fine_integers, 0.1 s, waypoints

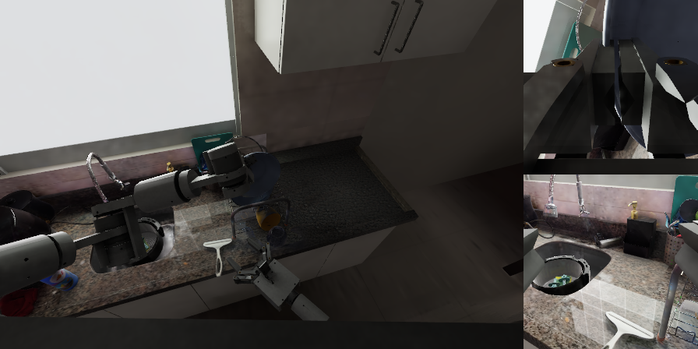R 400 67 347, 67 73 -15, 74 -68 0, 73. L 681 69 467, 82 5 -57, -47 -53 -71, 2. Base. Camera 106 -1 1043, 66 0 -75, 1 -100 1
40022,6659,34653,-18769,-8237,-16160,7253,68133,6910,46675,-21352,11475,-10755,246,0,0,0

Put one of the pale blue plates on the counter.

39987,6628,34575,-18738,-8371,-16197,7418,64054,14870,45675,-24333,7411,-11476,0,0,0,-18
